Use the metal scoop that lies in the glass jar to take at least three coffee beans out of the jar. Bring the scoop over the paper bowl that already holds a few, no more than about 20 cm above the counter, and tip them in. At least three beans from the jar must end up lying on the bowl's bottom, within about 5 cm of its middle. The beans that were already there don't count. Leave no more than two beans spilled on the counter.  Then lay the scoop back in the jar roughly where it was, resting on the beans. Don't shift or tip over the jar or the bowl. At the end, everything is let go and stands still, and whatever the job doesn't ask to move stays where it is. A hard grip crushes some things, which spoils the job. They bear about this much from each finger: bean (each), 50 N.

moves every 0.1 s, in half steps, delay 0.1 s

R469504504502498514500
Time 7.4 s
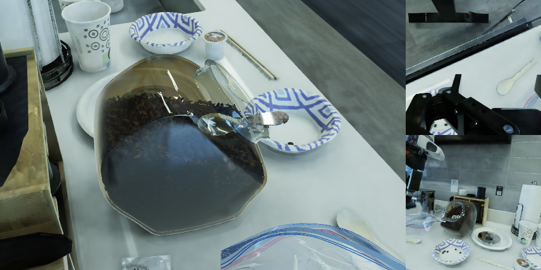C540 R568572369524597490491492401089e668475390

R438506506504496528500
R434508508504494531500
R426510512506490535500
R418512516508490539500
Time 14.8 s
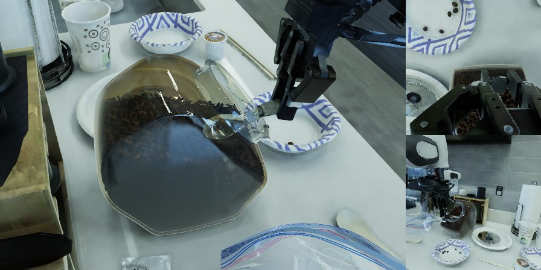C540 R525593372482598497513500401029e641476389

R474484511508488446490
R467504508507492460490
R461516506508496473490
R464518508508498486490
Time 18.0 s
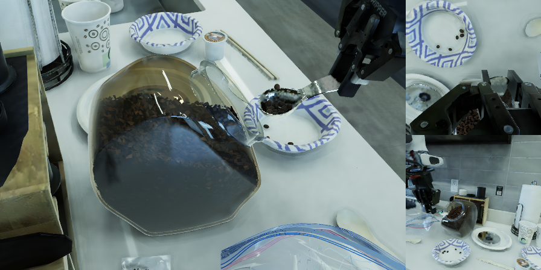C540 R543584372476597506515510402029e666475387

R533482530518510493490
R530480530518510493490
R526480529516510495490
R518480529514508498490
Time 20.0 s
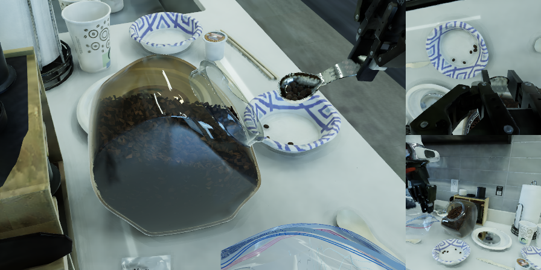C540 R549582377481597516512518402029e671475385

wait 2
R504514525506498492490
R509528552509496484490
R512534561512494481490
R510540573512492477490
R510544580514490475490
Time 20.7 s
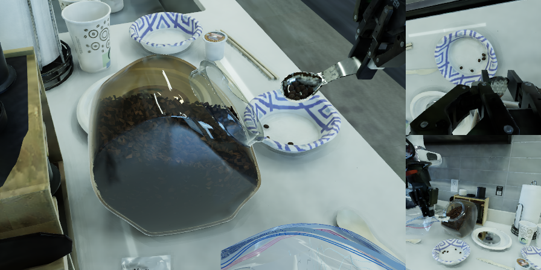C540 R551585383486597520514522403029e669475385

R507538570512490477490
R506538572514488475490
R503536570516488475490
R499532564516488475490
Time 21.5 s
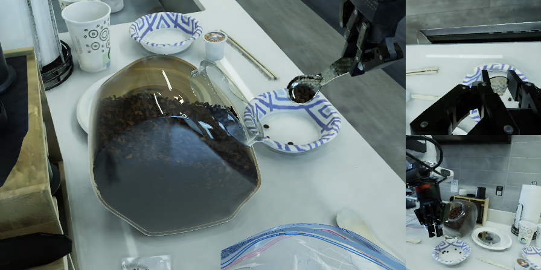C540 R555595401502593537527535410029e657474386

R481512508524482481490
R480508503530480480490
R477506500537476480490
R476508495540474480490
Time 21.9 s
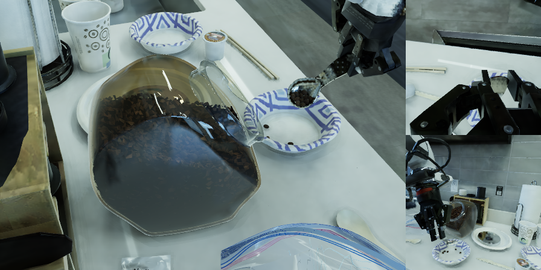C540 R554596404506586550541544420029e651474386

R478510493539474482490
R479510492539474482490
R479510492538472483490
R479508492539470484490
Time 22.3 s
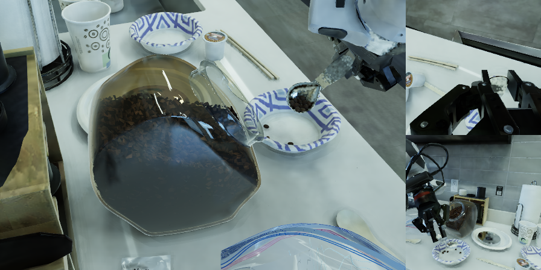C540 R553597404504573568557555438029e643475386

R479508492538470486490
R482506491538468489490
R484506491538468489490
R487506490537468490490
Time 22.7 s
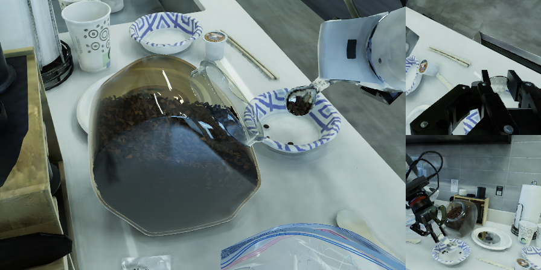C540 R551597403495558581569561461029e636477385

R492506491539466492490
R495508494539466492490
R499506494539464494490
R501506496539464494490
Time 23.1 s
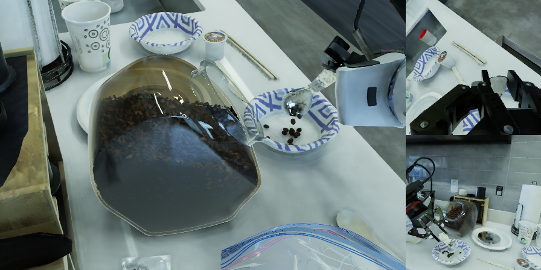C540 R549597402481542589577563488029e630479384

R501506496538464496490
R502504494538464496490
R504504495527474498490
R504504498516486499490
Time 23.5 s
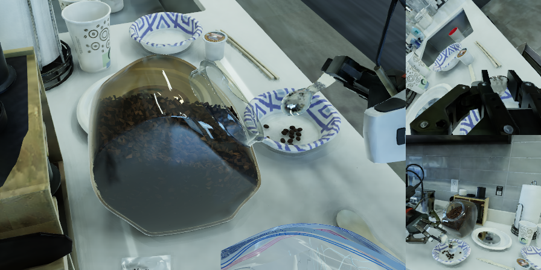C540 R549598401464525590578561514029e626481382

R503502500507494500490
hold
hold
hold
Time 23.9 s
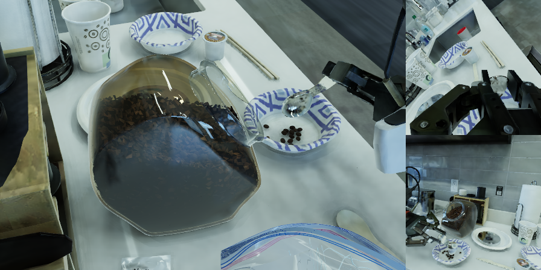C540 R549598401460522589578560520029e625481382

hold
hold
hold
hold
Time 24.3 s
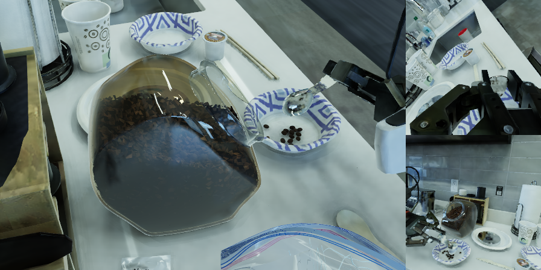C540 R549598401460521589577560521029e625481381

hold
hold
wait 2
R501490496491512506490
R502480491482524511490
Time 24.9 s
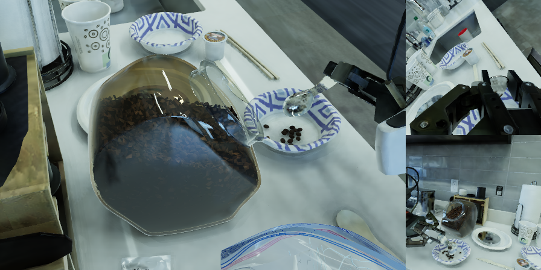C540 R549598401460521589577560521029e624482381

R502472487472534514490
R505466484465540516490
R504464481460540517490
R504466478457540518490
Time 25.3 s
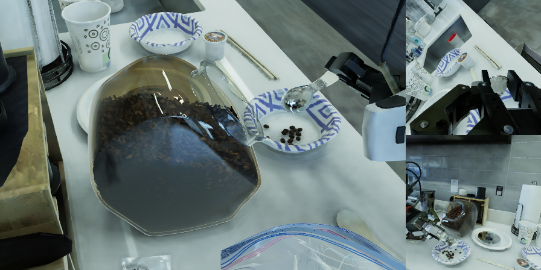C540 R549595399471527592574567504029e626481381

R504468478456538519490
R502470477454538521490
R502472474453536520490
R500472473453536520490
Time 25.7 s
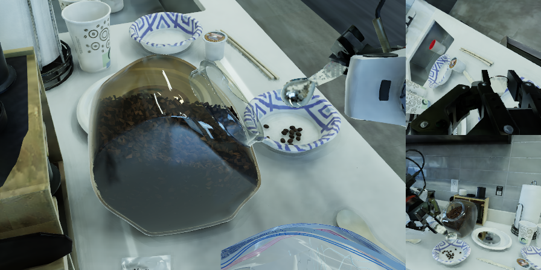C540 R550591396484542589565572478029e633478382

R499472472453534520490
R498474469452532521490
R498474466450532520490
R496472465450530520490
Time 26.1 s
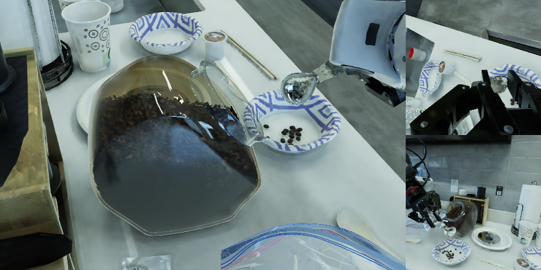C540 R550588393494558581553571453029e640476383

R494470461448530519490
R492468457448528519490
R492466454448526519490
R489464452448524516490
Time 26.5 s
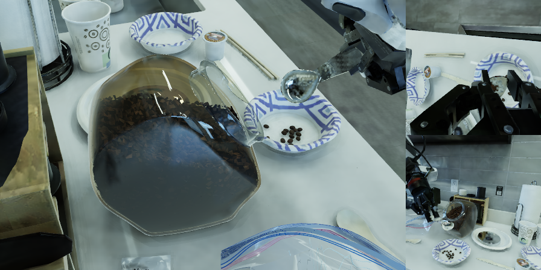C540 R550585388500575566536562430029e647475384

R487464450448522516490
R486464449447518518490
R483468450447516520490
R482470451447516520490
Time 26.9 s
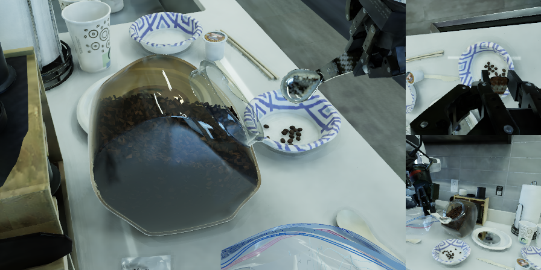C540 R549582381501588547520546413029e653474385

R482480454448514523490
R484486455448512526490
R466502462452506531490
R448514466454504535490
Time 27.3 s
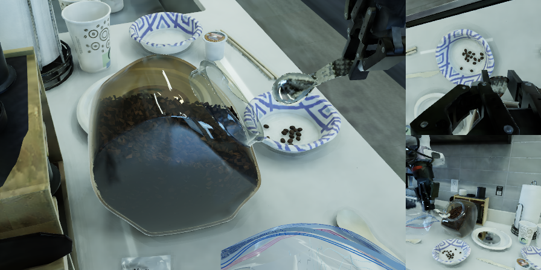C540 R546580375495597525507525403029e658474386

R431524476461500536490
R422532484466498535490
R415534486472496531490
R434524488479494522490
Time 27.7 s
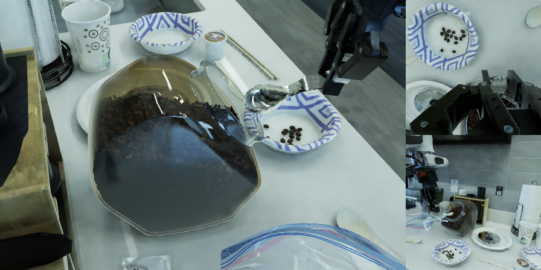C540 R537585372480598508502508400029e658474387

R440528490484494521490
R444528491488494523490
R448528493488496523490
R458522499491496518490
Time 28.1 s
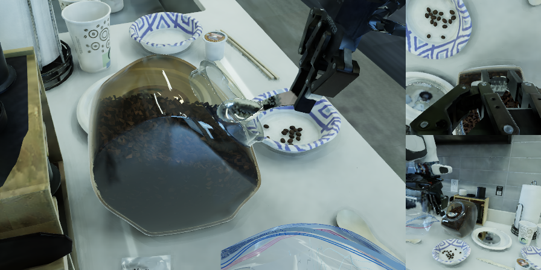C540 R529590371471596501502502400029e651474388

R466518502492496517490
R469512504495496516490
R474508505496496515490
R474508508499498514490
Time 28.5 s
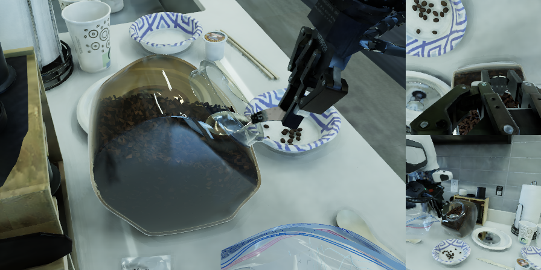C540 R526595370466594498502499400029e646475388

R474506511499498514490
R474506511499498514490
R477506508498500513490
R481502506499500512490
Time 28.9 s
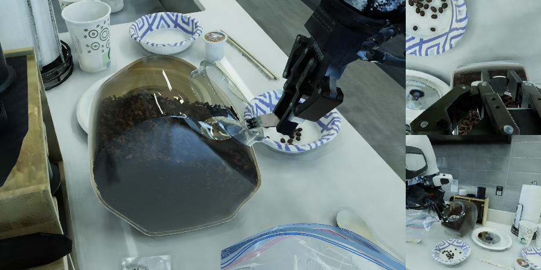C540 R525598370462592497504498400029e643475389

R484500505498500509490
R488498503500500507490
R489496504498500506490
R490496503498500506490
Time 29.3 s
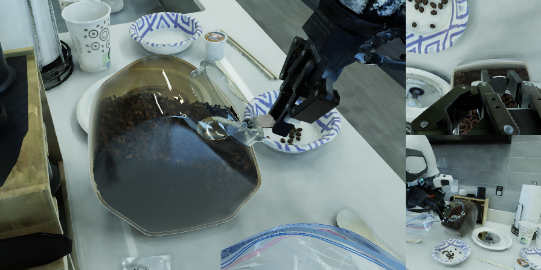C540 R524599370460592497504498400029e642475389

R490496503498500506490
R492496504
R492496504
R495496504
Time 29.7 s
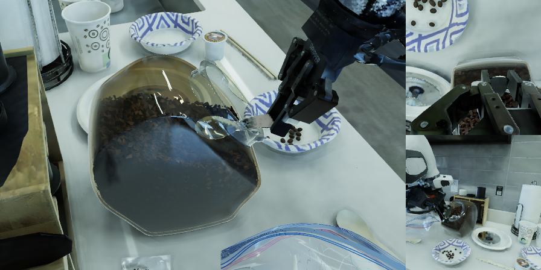C540 R523599370459591497504498400029e641475389

R497496500
R498496499
R498496499
hold
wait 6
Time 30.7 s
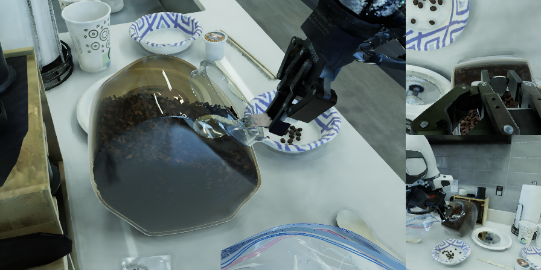C540 R523598371458591496504498400029e641475389

hold
R500496500500500500523
R500496500500500500523
R500494500500502500523
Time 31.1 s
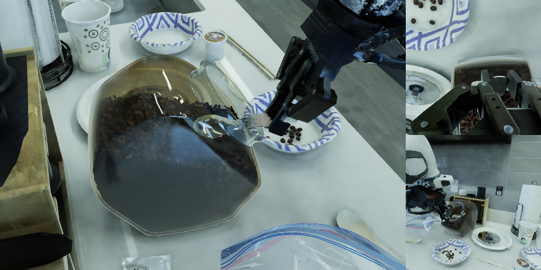C540 R522598371458591496504498400032e641475389

R500492500500502500516
R524458501500502500507
R548424503
R572396501
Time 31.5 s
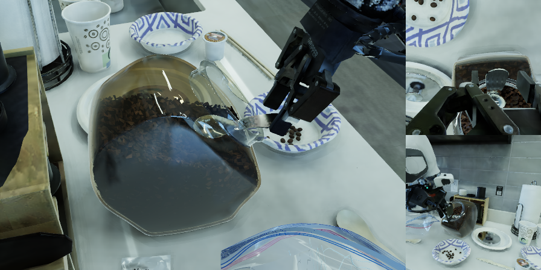C540 R522596371457590496503497400052e644475389

R592380501
R580410503
R564450505
R544488508
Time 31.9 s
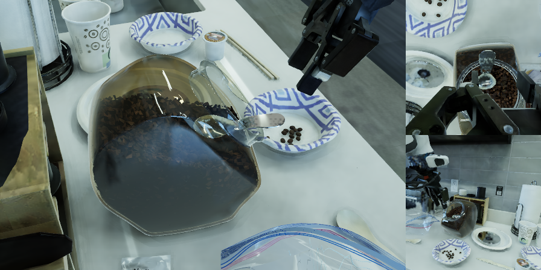C540 R529579370456590496503498400052e661474388

R528510506
R519516504499498494500
R513514502
R510510500
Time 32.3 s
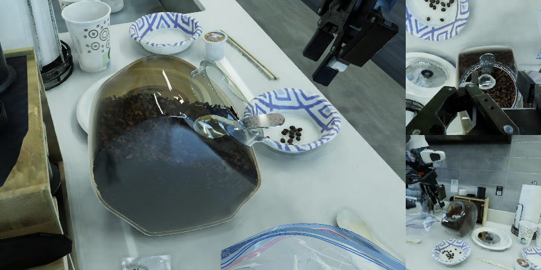C540 R533578371456590497503498400052e667474388

R506504499
hold
hold
hold
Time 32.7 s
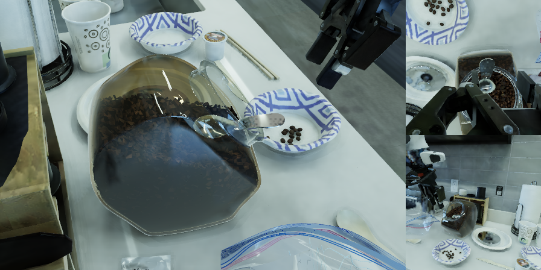C540 R534579371458591496504498400052e667474389

hold
hold
hold
hold
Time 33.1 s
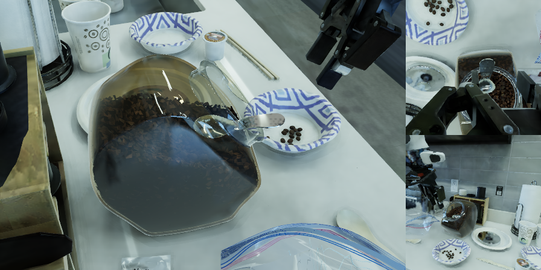C540 R534579371458591496504498400052e667474389

hold
hold
hold
hold
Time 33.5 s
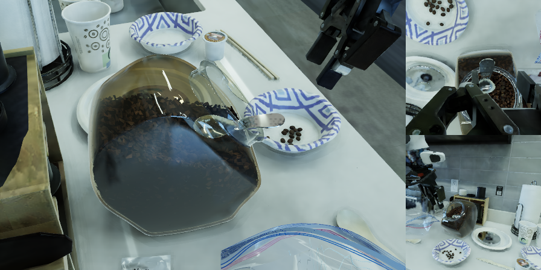C540 R534579371458591496504498400052e667474389

hold
hold
hold
hold
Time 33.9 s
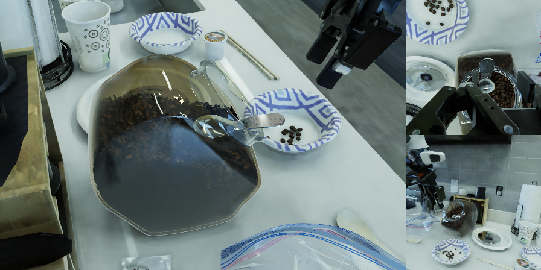C540 R534579371458591496504498400052e667474389

done
